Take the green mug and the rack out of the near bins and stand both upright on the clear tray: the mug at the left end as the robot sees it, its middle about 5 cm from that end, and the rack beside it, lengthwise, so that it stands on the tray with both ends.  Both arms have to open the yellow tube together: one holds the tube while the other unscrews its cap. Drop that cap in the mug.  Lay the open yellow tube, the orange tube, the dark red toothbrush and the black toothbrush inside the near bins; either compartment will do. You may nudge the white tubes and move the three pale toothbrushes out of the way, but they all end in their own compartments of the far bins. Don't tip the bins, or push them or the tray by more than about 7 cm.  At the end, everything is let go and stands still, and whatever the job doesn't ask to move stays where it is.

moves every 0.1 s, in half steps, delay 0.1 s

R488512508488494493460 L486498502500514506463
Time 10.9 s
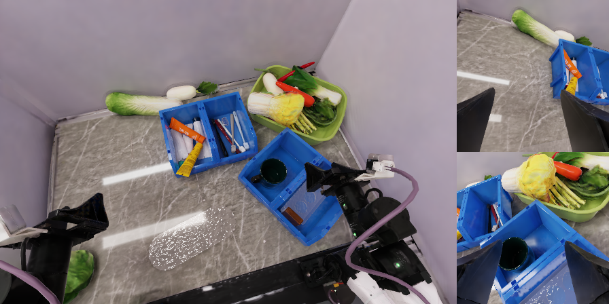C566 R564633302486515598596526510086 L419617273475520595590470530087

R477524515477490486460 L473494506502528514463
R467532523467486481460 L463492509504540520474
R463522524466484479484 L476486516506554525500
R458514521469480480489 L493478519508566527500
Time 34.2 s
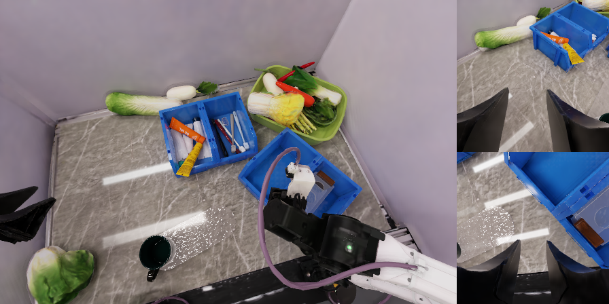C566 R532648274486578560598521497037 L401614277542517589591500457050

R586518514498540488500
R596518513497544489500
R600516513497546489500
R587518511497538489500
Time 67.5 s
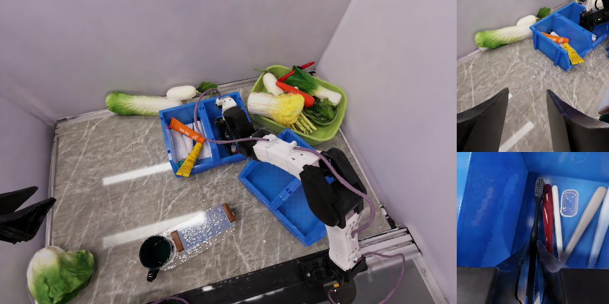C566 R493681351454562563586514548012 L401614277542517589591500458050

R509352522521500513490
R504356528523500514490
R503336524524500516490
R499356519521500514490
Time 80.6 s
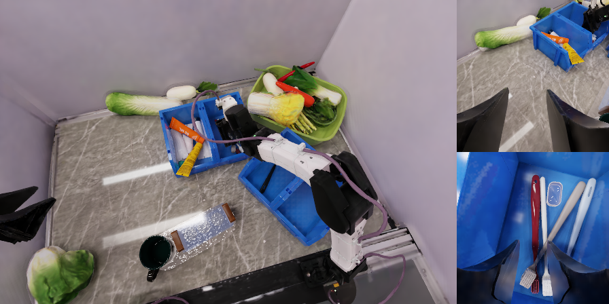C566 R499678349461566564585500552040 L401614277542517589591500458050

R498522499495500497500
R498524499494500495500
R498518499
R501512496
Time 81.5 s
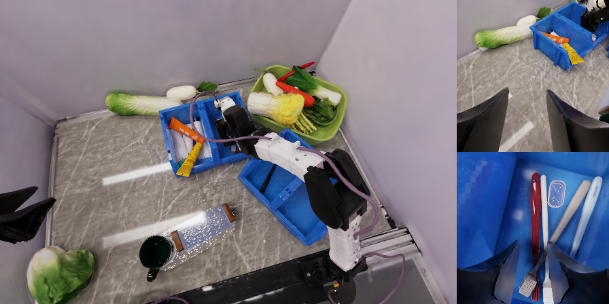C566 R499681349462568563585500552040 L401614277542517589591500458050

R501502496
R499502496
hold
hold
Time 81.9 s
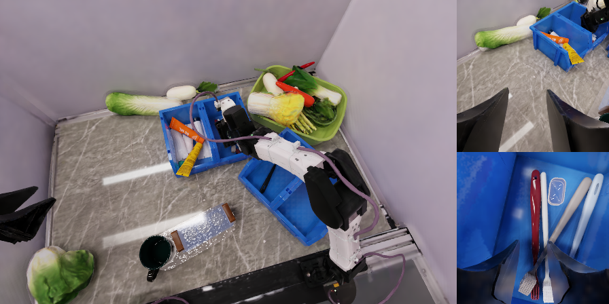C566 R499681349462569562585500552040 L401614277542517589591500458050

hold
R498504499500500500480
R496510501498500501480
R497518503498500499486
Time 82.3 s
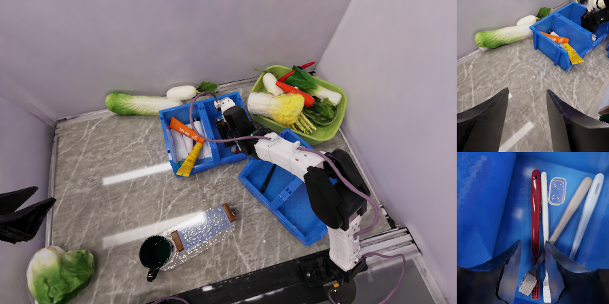C566 R499682349462569562585500552028 L401614277542517589591500458050

R495524504
R497524503
R497522503498500499500
R495518506
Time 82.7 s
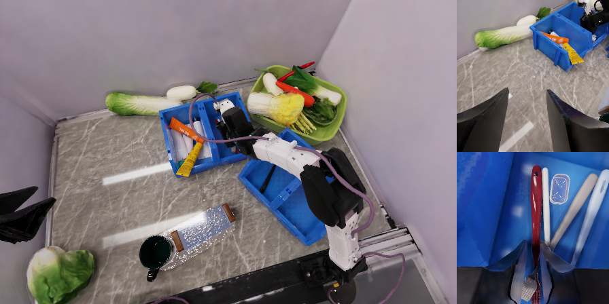C566 R499685349463570561585500552020 L401614277542517589591500458050

R494514508498500499500
R494516506
R495510506
R500510500
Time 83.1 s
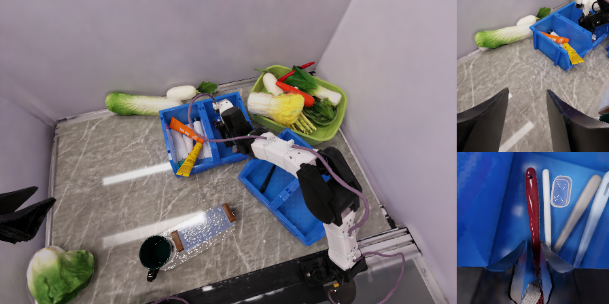C566 R498686350463570561585500552020 L401614277542517589591500458050

R501510498
R501510498
R501510498
R501510498
R501510498
R501510498
R501510498
R501510498
R501510498
R501510498498500499480
R501510498498500499480
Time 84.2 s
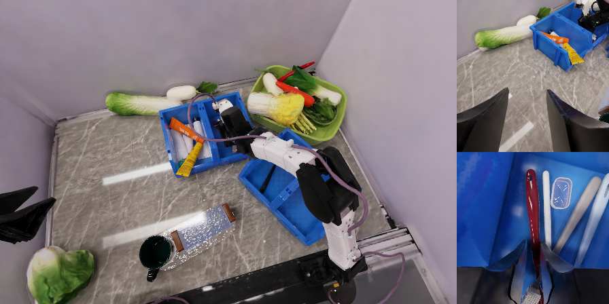C566 R498686351463570561585499552013 L401614277542517589591500458050

R503510495498500499488
R503508495498500499489
R503508495498500499489
R503508495498500499489
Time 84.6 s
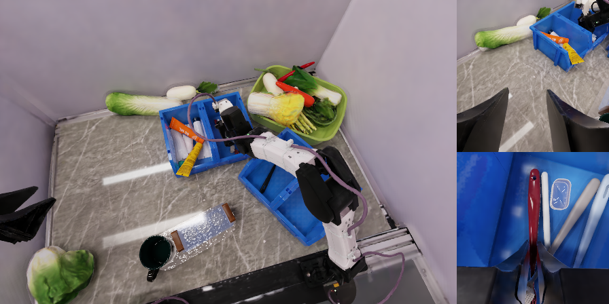C566 R498686351463570561585499552012 L401614277542517589591500458050

R492476502503500503490
R480442510509498508490
R475402514514498512490
R468362520519498515490
R470350519519500515490
R477358522519500515490
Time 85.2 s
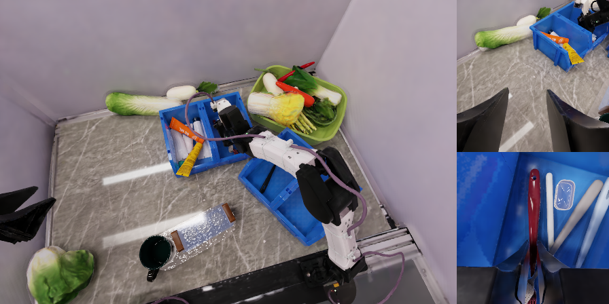C566 R496684350463571560585499553012 L401614277542517589591500458050

R486358515517502514490
R490344507514502512490
R490352507514502512490
R487330506517502514490
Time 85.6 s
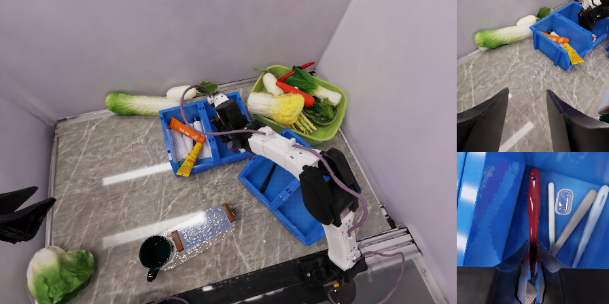C566 R494677351463572559585500553012 L401614277542517589591500458050

R489348505517502514490
R490332503514504512490
R495354504514504512490
R496334499514506512490
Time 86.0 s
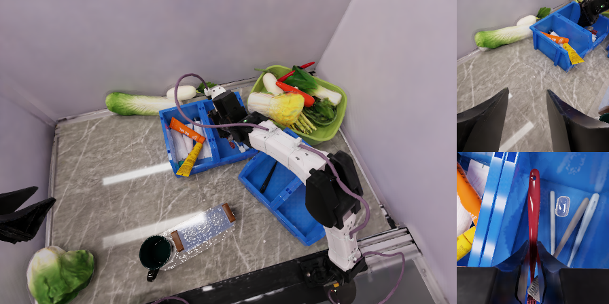C566 R493668350462571559584500554012 L401614277542517589591500458050

R503340497514518510490
R505356496514518510490
R510360497514530510490
R540382480509540508490
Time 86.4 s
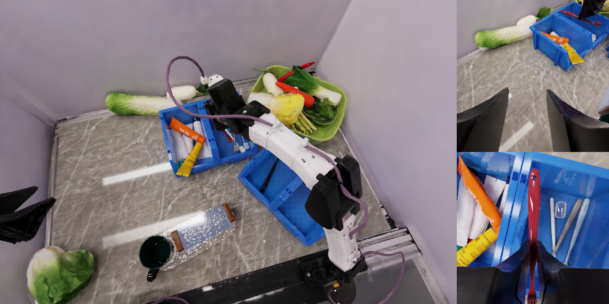C566 R491656350464571561587501549012 L401614277542517589591500458050

R565382468508552506490
R559394474511542507490
R572394468513542509490
R580400461513542509490
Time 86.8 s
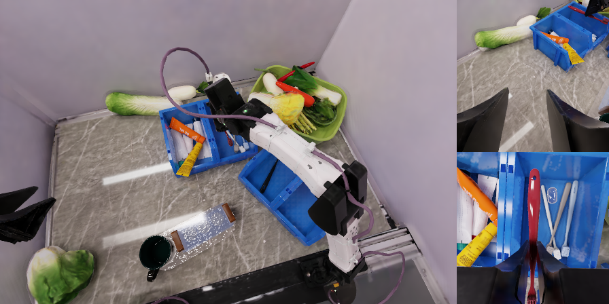C566 R496650345477573565594501533012 L401614277542517589591500458050

R589412454511544507490
R592412451512544507490
R592416451513546509490
R590424452512544507490
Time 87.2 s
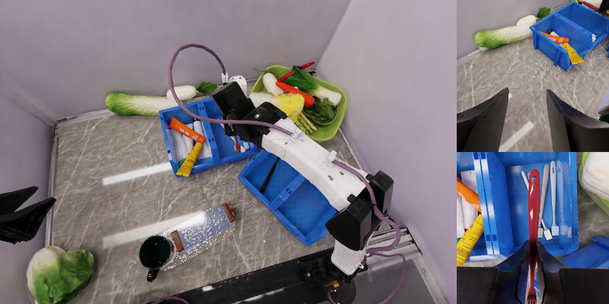C566 R506647338488574566598500518012 L401614277542517589591500458050

R591434449512546507490
R593444449514546504490
R593454449511544503490
R594460451513546502490
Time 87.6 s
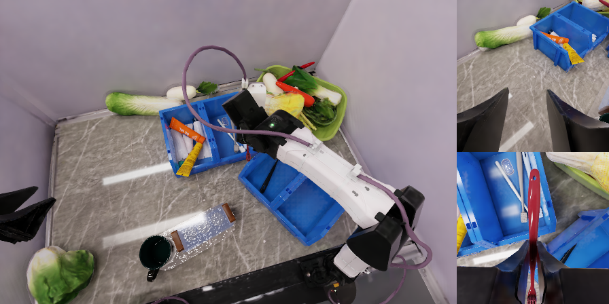C566 R517645330501575566600499500012 L401614277542517589591500458050

R594464453514546504490
R598472451513546502490
R596482452513546502490
R593490455515548502490
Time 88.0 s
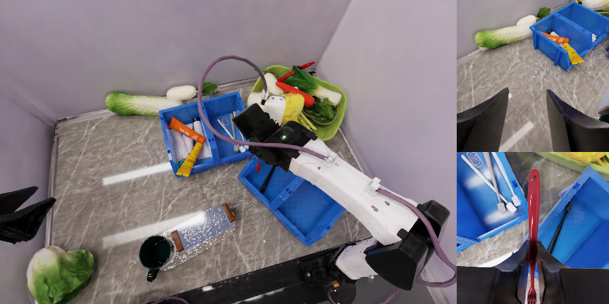C566 R528647322514576564598497482012 L401614277542517589591500458050

R585494462515544502490
R569512473515540502490
R555526481517536501490
R545526489517530501490
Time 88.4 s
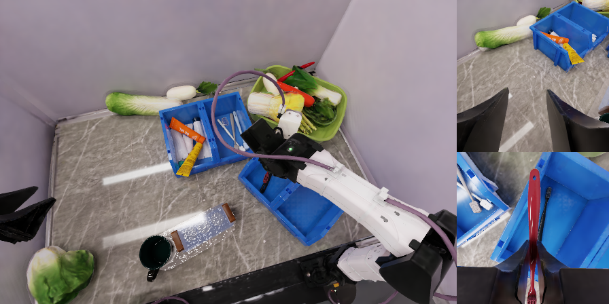C566 R538653315526576560594495466012 L401614277542517589591500458050

R530532501520526504490
R514534512523524506490
R508548519523522506490
R506532519520518504490
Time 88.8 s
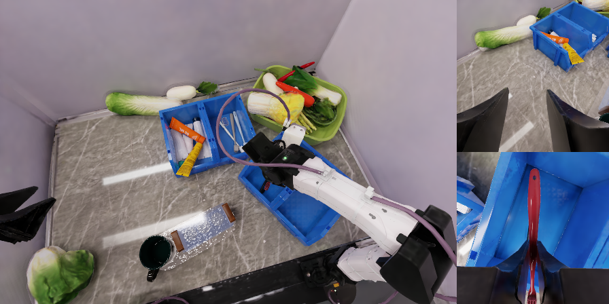C566 R542664312533576556590494456012 L401614277542517589591500458050

R504538522520516502490
R504530522520516502490
R504532522520516502490
R508530519517514501490
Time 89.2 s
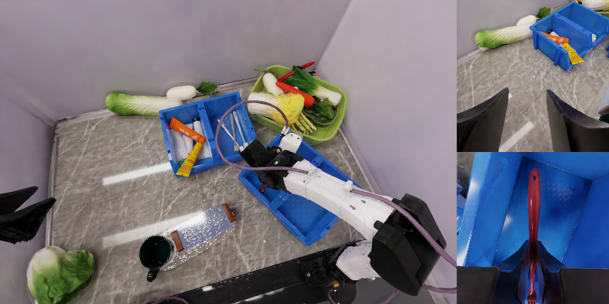C566 R542675312536576555586495450012 L401614277542517589591500458050

R507520517517512501490
R507510517516510499490
R507504517516508499490
R507496517516506499490
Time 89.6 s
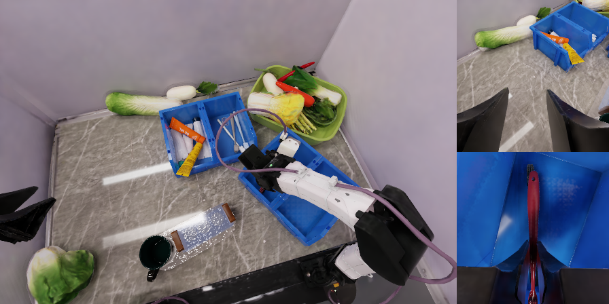C566 R541681312537575554585496447012 L401614277542517589591500458050

R508498514515504500490
R510502512512504498490
R509506510510504497490
R508510506508504498490
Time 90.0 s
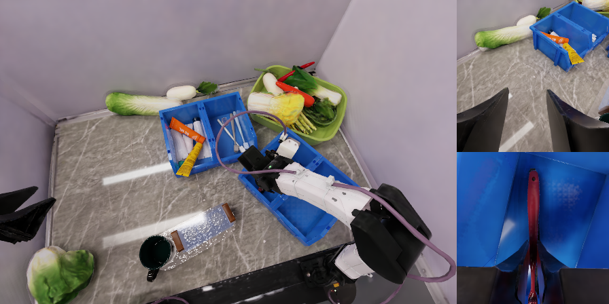C566 R541682314538573557584499446012 L401614277542517589591500458050

R509508503506502498490
R510506499
R510504497
R510502497
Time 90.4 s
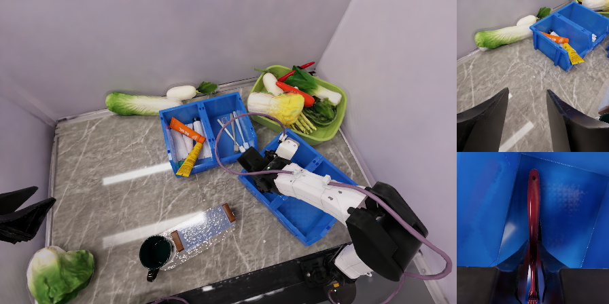C566 R541683315538572558584499446012 L401614277542517589591500458050

R510500497
R510500497
R510500497
R510498497
